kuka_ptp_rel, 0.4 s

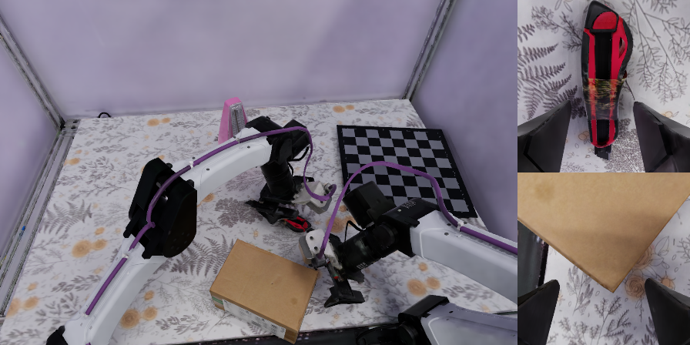R joints 23 62 30 -44 -46 -71, 123 -145 60, -13 72 -68, 98 17 0, 84. L joints -48 147 135 -73 20 72, 323 -90 30, -18 -29 -94, -85 52 0, 59. Camera -125 -4 717, 64 -5 -77, -8 -100 -1

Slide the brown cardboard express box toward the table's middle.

L: PTP_REL {A1 0.91, A2 -17.44, A3 -19.63, A4 6.95, A5 -0.67, A6 -11.96}
L: GRIP(59.6)
